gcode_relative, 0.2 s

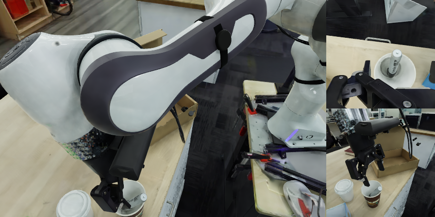R 501 435 181, -34 2 -94, 7 100 0, 88. Camera 404 617 640, 12 -68 -73, -98 -17 0

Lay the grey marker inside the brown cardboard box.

G4 P0
